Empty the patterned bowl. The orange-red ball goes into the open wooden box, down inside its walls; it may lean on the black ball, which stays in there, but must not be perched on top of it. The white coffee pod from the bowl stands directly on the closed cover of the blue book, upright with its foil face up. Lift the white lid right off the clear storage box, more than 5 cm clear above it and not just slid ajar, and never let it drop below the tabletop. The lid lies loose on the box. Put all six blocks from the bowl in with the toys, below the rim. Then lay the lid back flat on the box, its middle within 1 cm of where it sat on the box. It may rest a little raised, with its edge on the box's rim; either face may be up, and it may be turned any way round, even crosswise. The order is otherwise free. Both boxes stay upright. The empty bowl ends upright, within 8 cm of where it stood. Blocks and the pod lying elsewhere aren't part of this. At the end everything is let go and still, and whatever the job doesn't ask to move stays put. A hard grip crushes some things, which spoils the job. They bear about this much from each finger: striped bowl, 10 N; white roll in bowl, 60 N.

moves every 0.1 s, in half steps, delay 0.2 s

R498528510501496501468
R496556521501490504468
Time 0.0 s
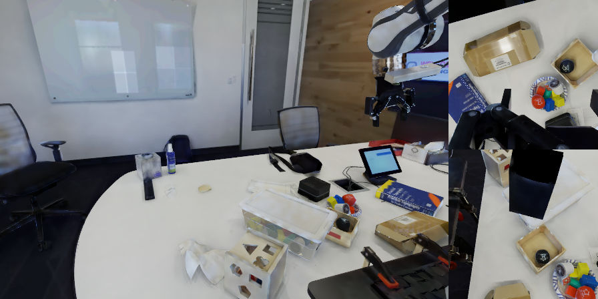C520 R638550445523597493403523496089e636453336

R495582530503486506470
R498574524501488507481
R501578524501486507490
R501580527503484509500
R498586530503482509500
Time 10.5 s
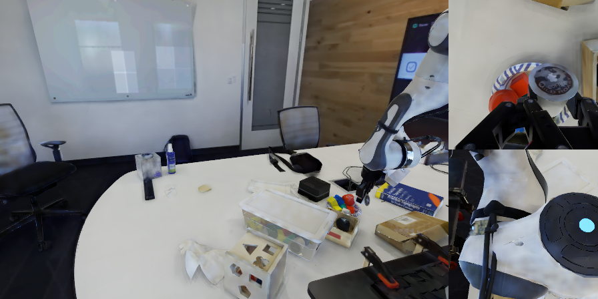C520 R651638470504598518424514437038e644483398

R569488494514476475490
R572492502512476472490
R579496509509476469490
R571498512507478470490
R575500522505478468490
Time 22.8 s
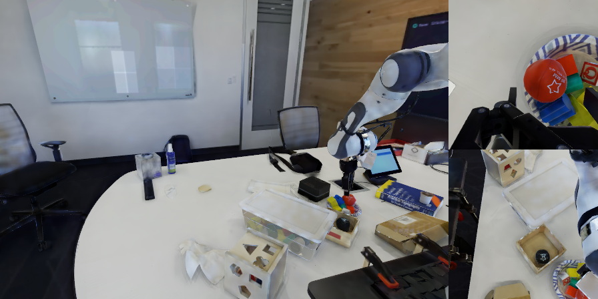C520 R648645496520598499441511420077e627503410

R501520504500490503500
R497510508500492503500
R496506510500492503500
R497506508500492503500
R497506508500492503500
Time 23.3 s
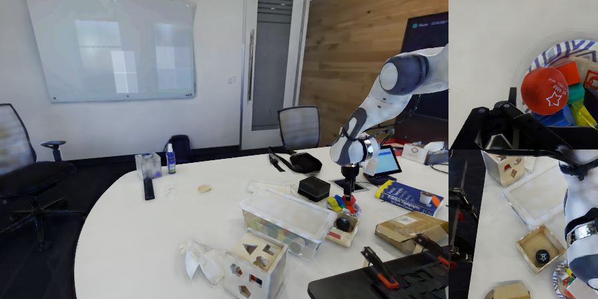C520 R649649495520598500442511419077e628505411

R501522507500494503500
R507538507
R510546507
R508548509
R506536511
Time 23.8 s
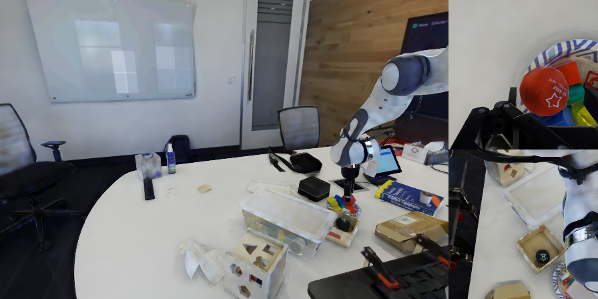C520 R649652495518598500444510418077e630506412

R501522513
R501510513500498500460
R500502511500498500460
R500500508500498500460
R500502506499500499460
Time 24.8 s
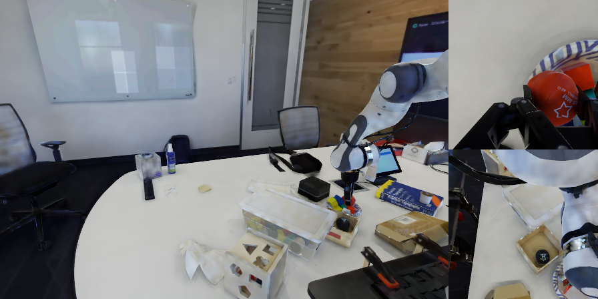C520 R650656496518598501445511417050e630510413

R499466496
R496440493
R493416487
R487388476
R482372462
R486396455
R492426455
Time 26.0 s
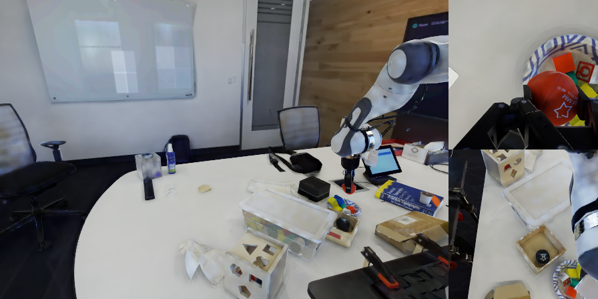C520 R647640496518598501446511417050e629497408

R502482484
R502488490
R499496496
hold
R500506503
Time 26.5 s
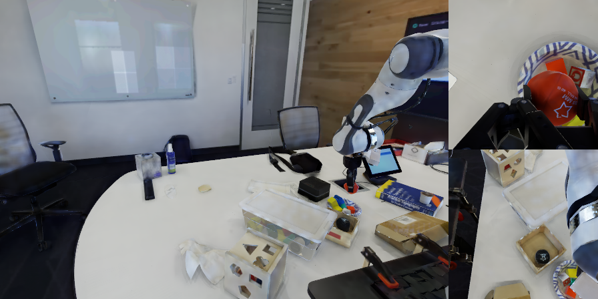C520 R648636493519598500446511417050e629494406

R501506504
R501506507
R501506507
R501506507
R501506507
R501506507
R501506507
R489506491497516503490
R478506477493532507490
R466504463490546510490
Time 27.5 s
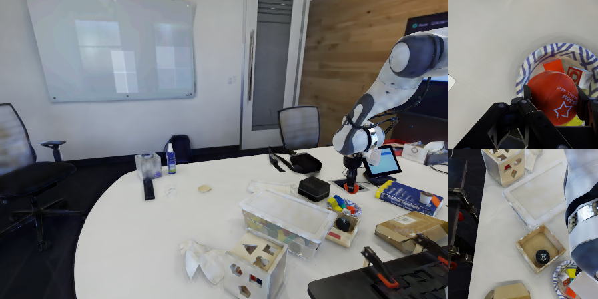C520 R648637492519598500444511418050e629494406

R458502454487552513490
R451498450486554514490
R448496447486554514490
R447492446484554515490
R445488444484556515490
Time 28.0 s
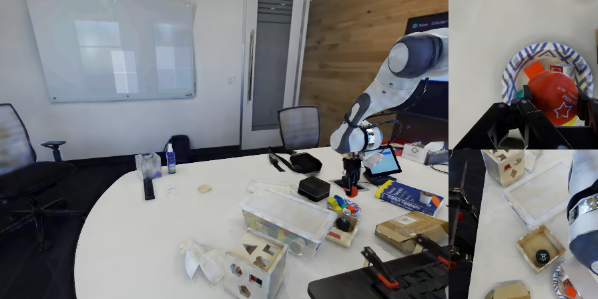C520 R642639485512599489419503441050e628494406

R445486442484556515490
R445482442486556517490
R444482437486556517490
R443480433486556517490
R444480432484554518490
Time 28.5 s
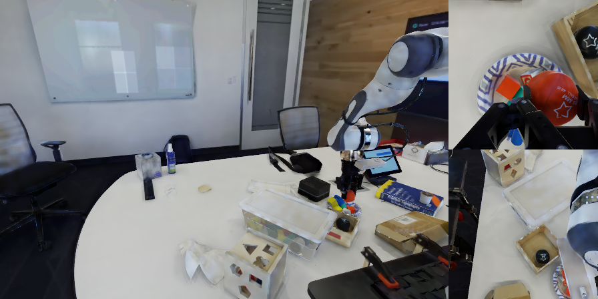C520 R636640478502598480405496469050e627494405

R444478432484554518490
R443476433484556518490
R443476433487556518490
R444478434487556518490
R444480434487556518490
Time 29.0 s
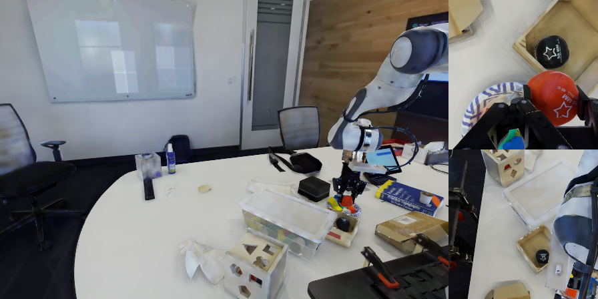C520 R629641469488596475401489504050e628491404

R445484436487556518490
R447490440489554517490
R448510447491542514490
R450530454497530511490
R454544464500518508490
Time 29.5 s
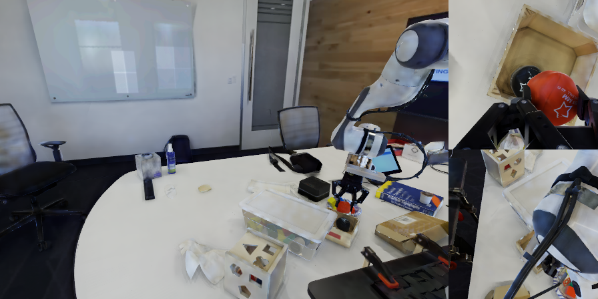C520 R621643458472592474409483538050e629490403

R458552471500512506490
R465550481500506506490
R470544490501506504490e513528519
R473536496503504506490
R477528500503504506490
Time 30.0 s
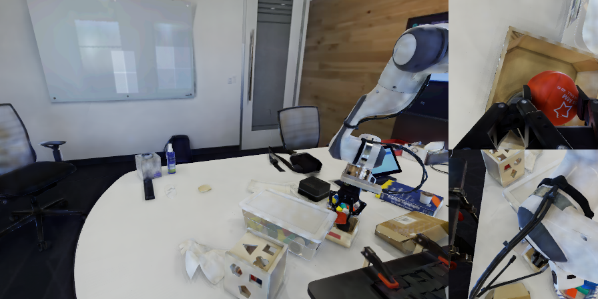C520 R616652452470592474411483543050e629493405

R479522501503504506490
R482520504503504506490
R483514505503504506490
R482514507503504506490
R482516507503504506490
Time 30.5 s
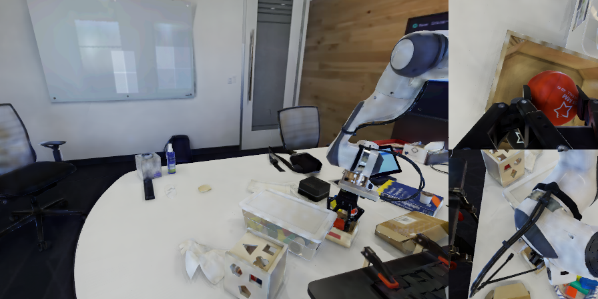C520 R614656451470592474411483543050e629496407

R482518507503504506490
R484518507503504506490
R486514508503504506490
R487510510503504506490
R487506510503504506490
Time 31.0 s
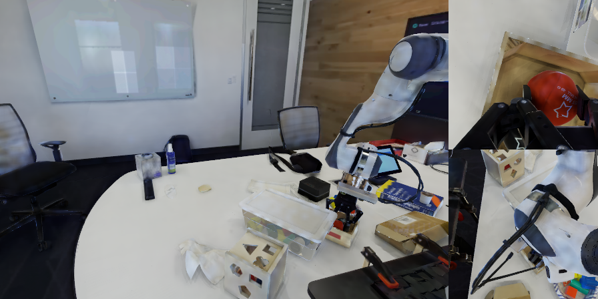C520 R614658450470592474411483543050e629497408

R490506510503504506490
R491506508503502506490
R494504506
R497502503
hold
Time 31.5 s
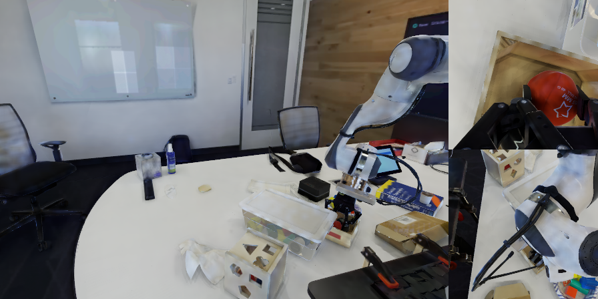C520 R612659451468591475413481545050e630498408

hold
hold
hold
hold
hold
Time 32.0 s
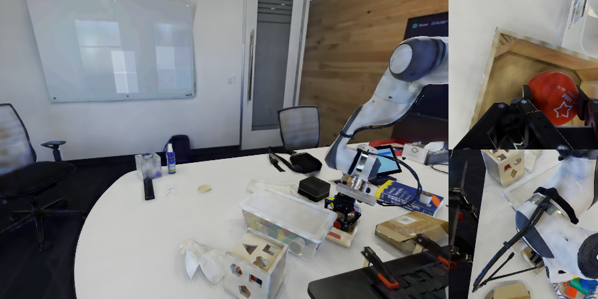C520 R612659452467591476412480544050e631499408

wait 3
R500496497500500500514
R500494497500500500512
R500494497500500500512
R500494497500500500506
R513458507
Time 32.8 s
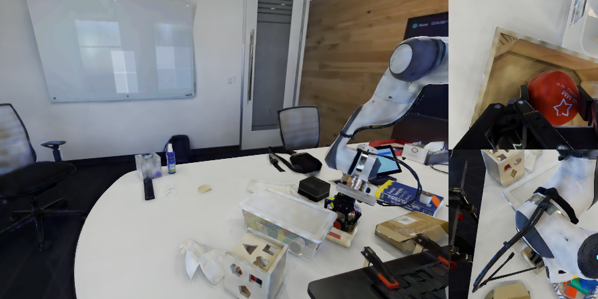C520 R612659452467591476412480544062e631498408

R524422516
R534382520
R537352512
R520346495497492497500
R500352477497486494500
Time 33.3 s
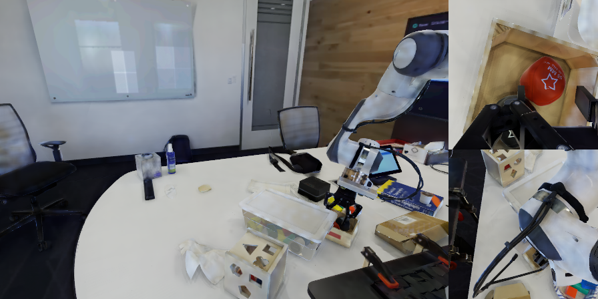C520 R615649458466592479413478543061e631492404

R465386459500474492485
R441416446504464490485
R447450446502470490488
R440472447504466490500
R438486451507464490500
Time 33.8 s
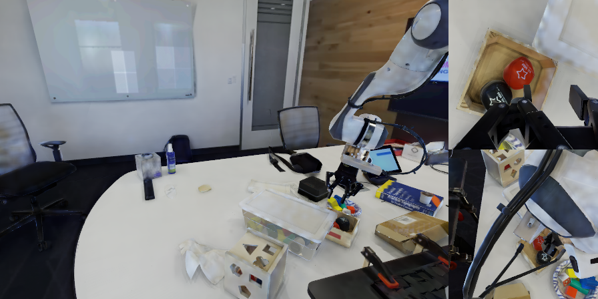C520 R608629456470593478407477528046e629479395

R451492461509468492500
R444492463511466492500
R440488464514460492500
R451486470513466493500
R442482467513464493500
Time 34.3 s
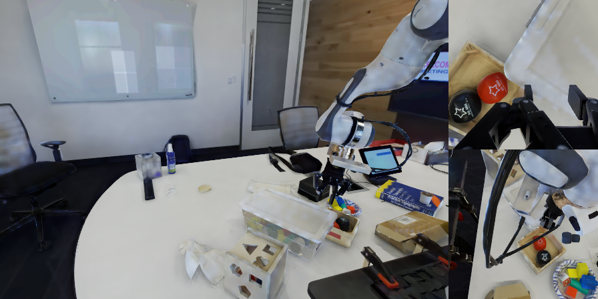C520 R595628450478595478402479507046e622476390

R439478467513460493500
R449480471513466493500
R442478470513464493500
R438478468514460492500
R449480471513466493500
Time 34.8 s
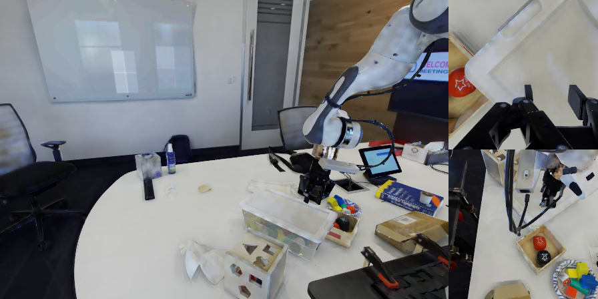C520 R581626446485597481403481484046e616474386

R444478471513464493500
R439478470514462494500
R451480475513466493500
R442480473513464493500
R441480471514462494500
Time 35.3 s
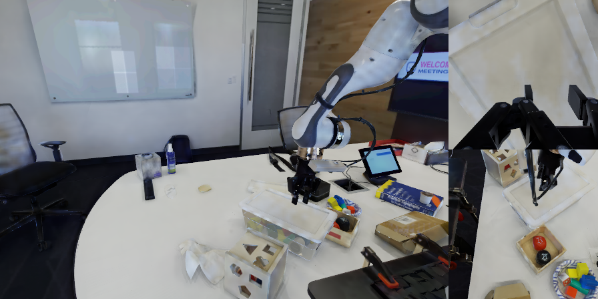C520 R567624441491599486410486458046e611472382

R448482475513468493500
R451484478513468493500
R459486481511472494500
R465486487511476494500
R472488491510480496500
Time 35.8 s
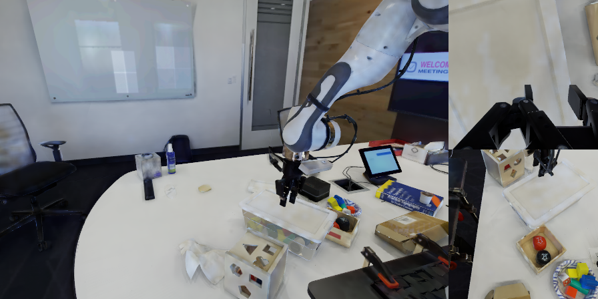C520 R556622437495599491420491440046e606472379

R480488494509484494500
R486494497509484494500
R489498500509484494500
R490502501510482496500
R491506503510482496500
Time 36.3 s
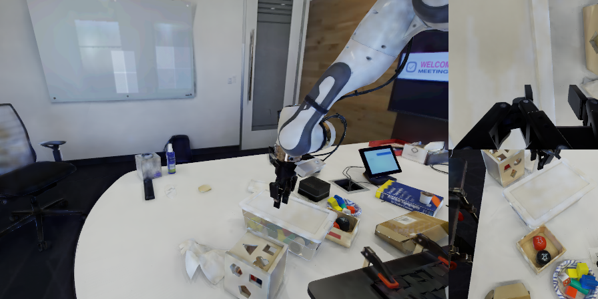C520 R550621434497600495428494431046e604472377

R493512501509480494500
R497514500509482494500
R503514503506488494500
R507512504504492496500
R510508507504496496500
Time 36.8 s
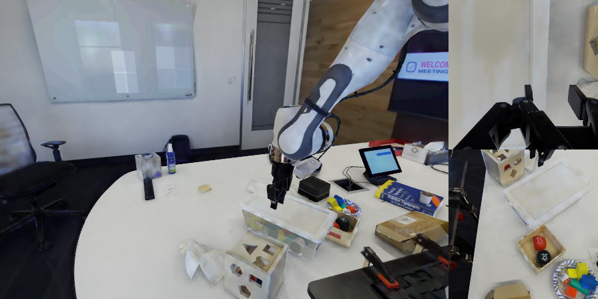C520 R547622433498600498435497424046e603472377

R510506510504496496500
R510506507504496496500
R507506504
R504506501
R500504500
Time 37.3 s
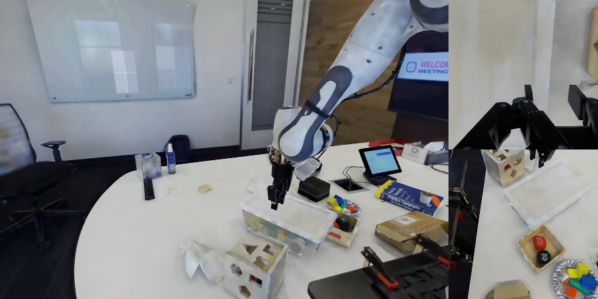C520 R548622434500600500437499423046e602472377

hold
hold
hold
hold
R501524499
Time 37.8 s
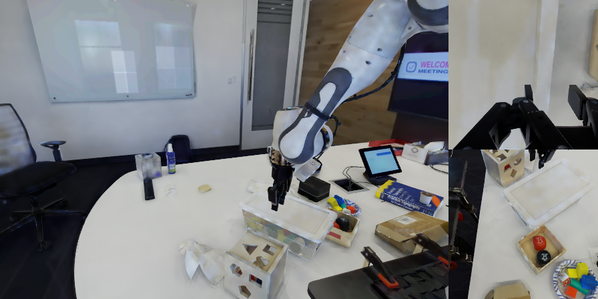C520 R548623434500600500437500422046e601473377

R503550497
R503562497
R503566497
R500546500
R496524504
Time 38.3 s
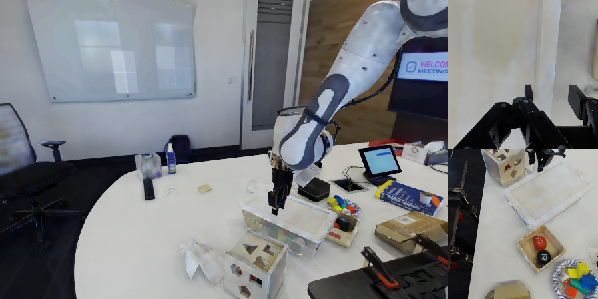C520 R549631433500600500437500423046e599476379

R493508507
R491498508
R493498507
hold
R501512499
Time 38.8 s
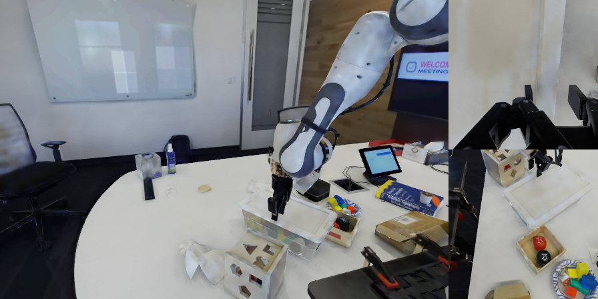C520 R549632434499600501437500423046e598478381

R503524497
R503528497
R500528500
R499520501
R497512503
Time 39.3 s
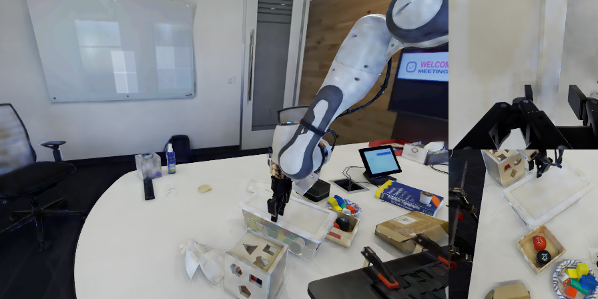C520 R549635433500600500437500423046e597479382

R497504503
hold
R499500501501500501460
R500500500501500501460
R501500499500500500460
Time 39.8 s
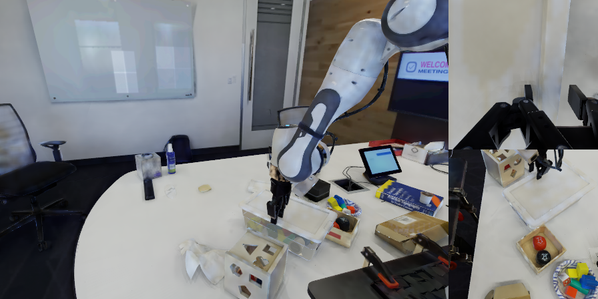C520 R549637434500600500437500423039e596481383

R501500499500500500466
R503500497500500500476
R504500499499500501477
R504486499499500501477
R504472499499500501477
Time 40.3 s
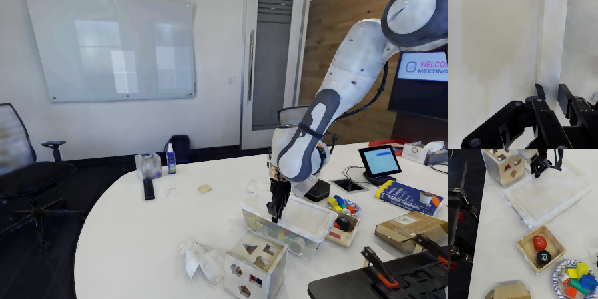C520 R548637434500600500437500423023e597480382

R504442499
R503414497
R506388494
R509370486
R513396479
R514428475
R514460472493500499490
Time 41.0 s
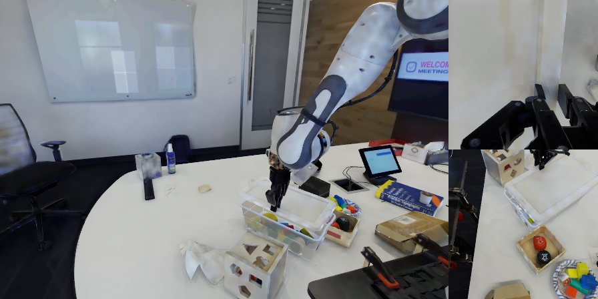C520 R547623437499600502436501423023e600475378

R513480473493500499490
R510486476493500499490
R506486483
R502484490
R501488496
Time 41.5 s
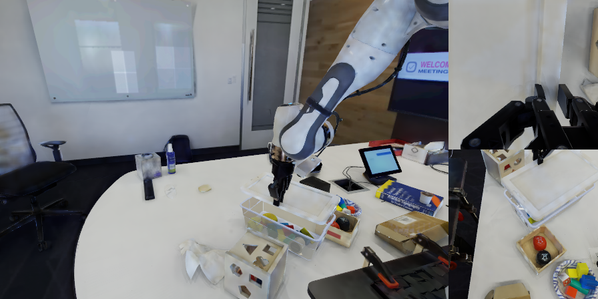C520 R549619434500600500436500423023e603471375

R500492500
hold
hold
R499504501
R499504501
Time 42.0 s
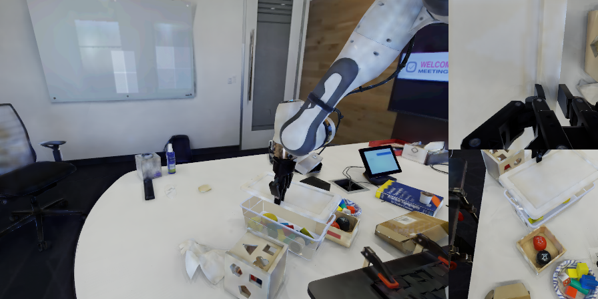C520 R549617434500600500436500423023e604469374

R499504501
R499504501
R499504501
R499504501
R499504501
R499504501
R477504514500484500490
R456504526500466500490
R437502539500454500490
R427504549500448500490
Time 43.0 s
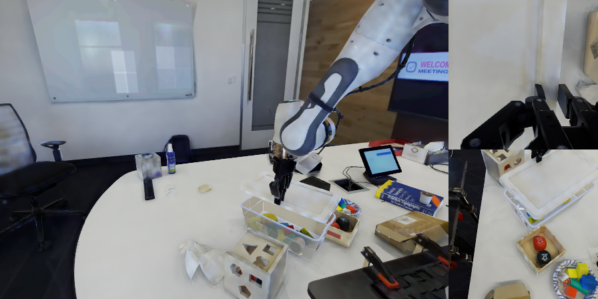C520 R546617434499600499444499417023e603470375

R426506556501446499490
R426510559501444499490
R427512560503444497490
R427512560503444497490
R426512559503444497490
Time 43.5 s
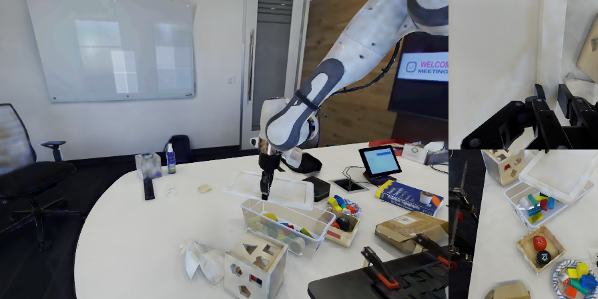C520 R535616440498600499472499404023e601475379

R426512559501444499490
R424512560501444499490
R426512562501444499490
R426512562503444497490
R423512562503446497490
